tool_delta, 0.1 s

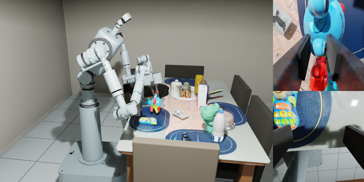R 21 721 1546, 3 100 -6, -21 -6 -98, 80. L 157 696 1818, 24 96 -15, -95 27 19, 23. Base. Camera 853, 0 34 94, 100 0 0

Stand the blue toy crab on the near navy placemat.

R500500500500500500499 L499511521499499499484 B500500500
